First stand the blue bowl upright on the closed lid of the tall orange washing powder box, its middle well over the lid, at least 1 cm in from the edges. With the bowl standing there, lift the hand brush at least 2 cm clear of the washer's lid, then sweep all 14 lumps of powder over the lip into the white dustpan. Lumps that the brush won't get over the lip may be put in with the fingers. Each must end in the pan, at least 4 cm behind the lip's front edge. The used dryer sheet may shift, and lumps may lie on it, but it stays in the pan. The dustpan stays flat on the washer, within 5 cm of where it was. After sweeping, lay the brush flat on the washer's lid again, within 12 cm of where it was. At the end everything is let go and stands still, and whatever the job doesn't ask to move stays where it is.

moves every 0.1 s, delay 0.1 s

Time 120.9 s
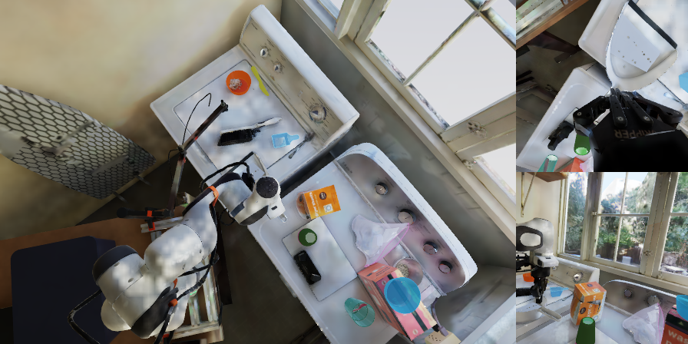C579 R506809285501600500523500597005e430681217

R489505547500489501496
R493505535500493501496
R495510529500495501496
R497514524500497501496
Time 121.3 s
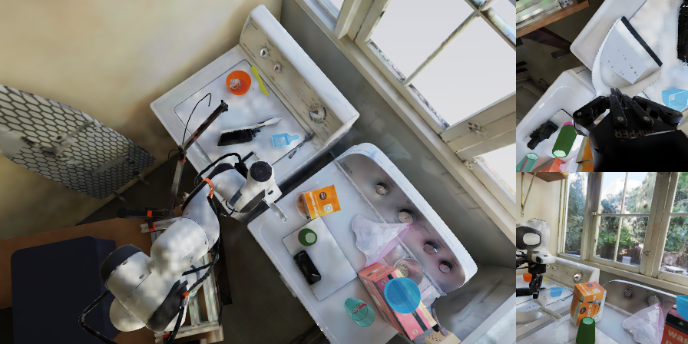C579 R502809296501600500512500599005e436682218

R497516523500497501496
R498516523501498501496
R499515522501498500496
R501512519
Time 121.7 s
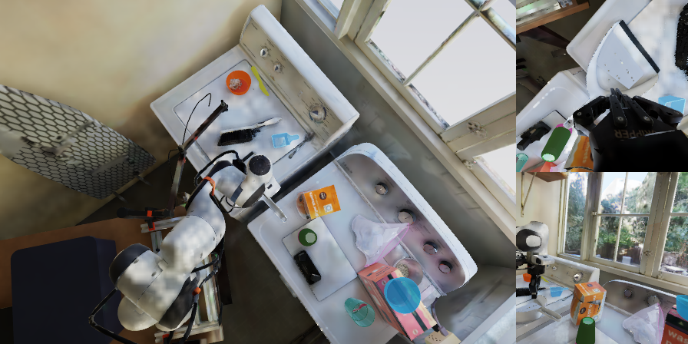C579 R500812300499600498507502600005e441683219

R502512516
R502513513
R503514512
R503516511502502499496
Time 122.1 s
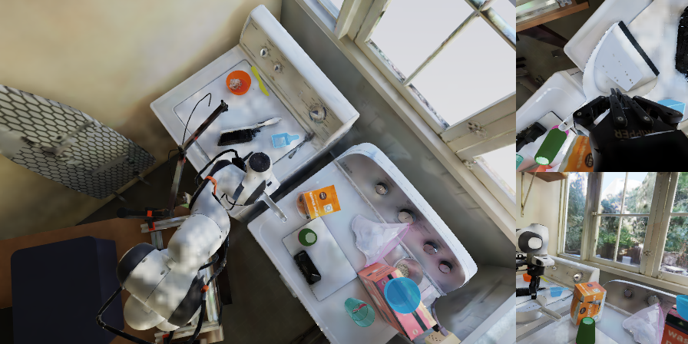C579 R500814301499600498505502600005e444684220

R503515511503502498496
R503513511503502498496
R504510510503502498496
R503508509502502498496
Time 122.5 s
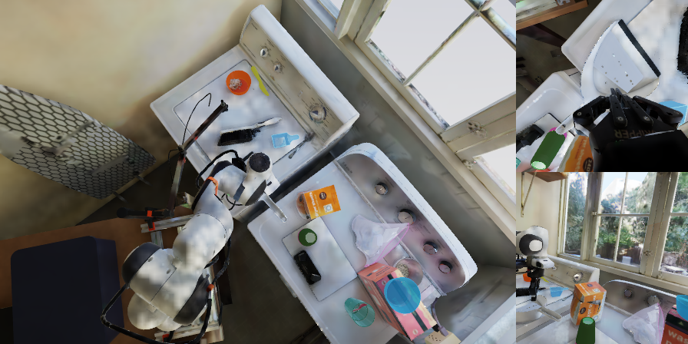C579 R499816302498600498505502600005e447684220

R504507509502502498496
R504507508502502498496
R504506509502502498496
R503506507
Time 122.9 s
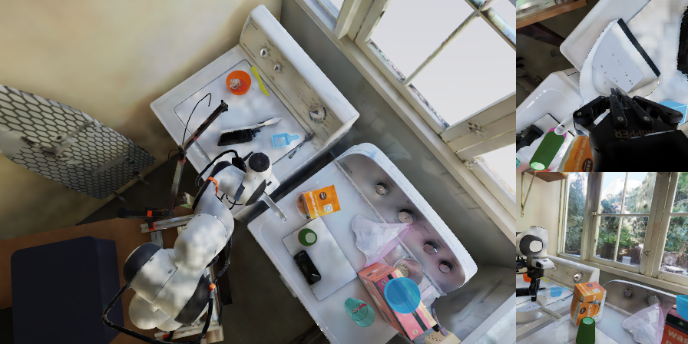C579 R500817303500600499506501600005e448685220

R502505505
R502502503
hold
hold
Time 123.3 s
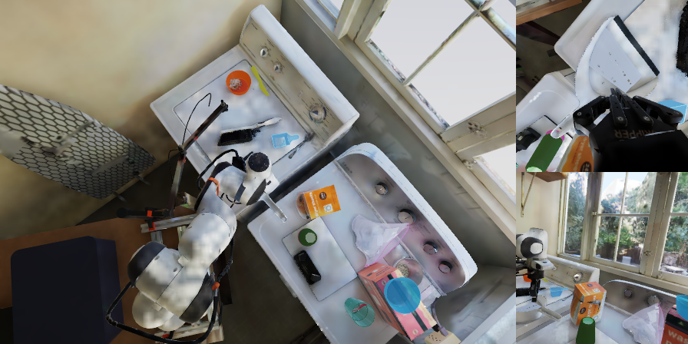C579 R500818304500600500507500600005e449685221

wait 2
R499499498
R499500498
R499500498
R499500498
R499500498
R499500498
R499500498
R499500498
R499500498
R499500498
R499500498
R499500498
R500503498
R500507498
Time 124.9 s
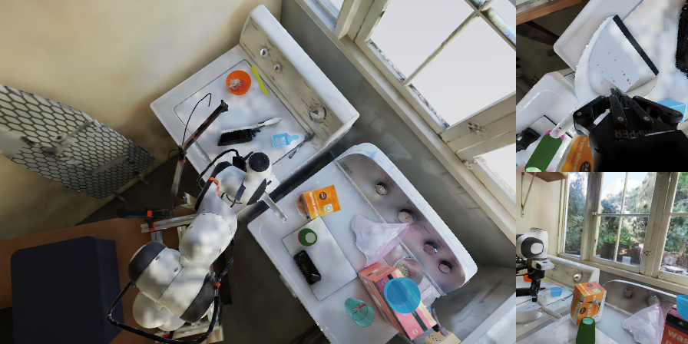C579 R500819304500600500507500600005e450685221

R500517499
R501527500
R500531503
R500532505
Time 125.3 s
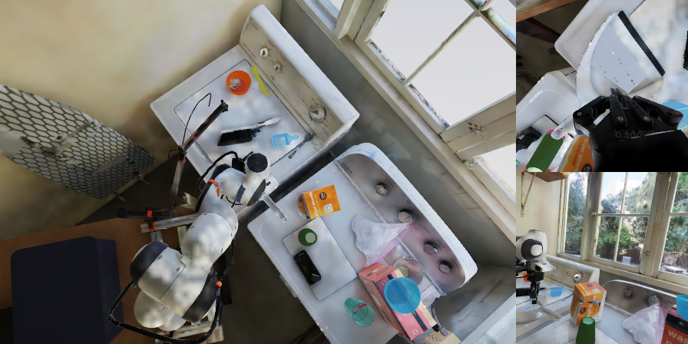C579 R500822302502600498506502600005e451686221

R500528506502501502496
R500523507502501502496
R501515507
R501509508
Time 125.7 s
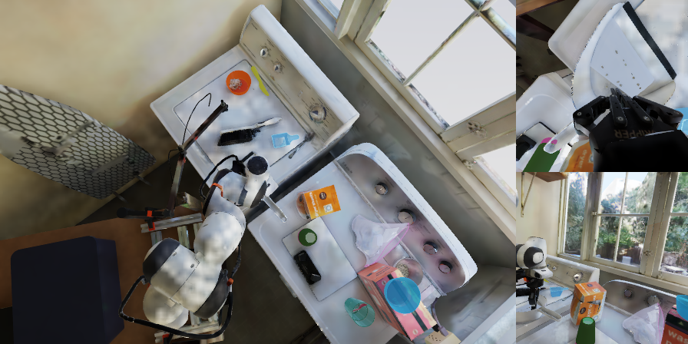C579 R500829302501600498506502600005e457688222

R502505508502500501518
R503503508502500501518
R503503508502500501516
R503503508502500501507
